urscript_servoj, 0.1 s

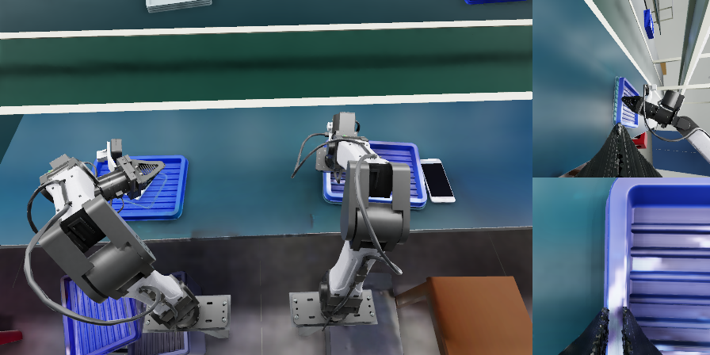R joints -6 103 62 -25 -2 1, 401 -219 50, 41 -1 -91, -11 -99 -4, 13. L joints 41 93 65 -62 73 14, 314 236 208, 61 -74 -29, -1 -37 93, 0. Camera -100 -16 846, 50 -1 -86, -3 -100 -1
servoj([-0.1114, 1.7935, 1.0829, -0.4306, -0.0402, 0.0103]) # right
rq_move(220) # right
servoj([0.7099, 1.6234, 1.1298, -1.0780, 1.2790, 0.2475]) # left
rq_move(255) # left

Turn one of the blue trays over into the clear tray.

servoj([-0.1104, 1.7917, 1.0854, -0.4283, -0.0351, 0.0071]) # right
rq_move(255) # right
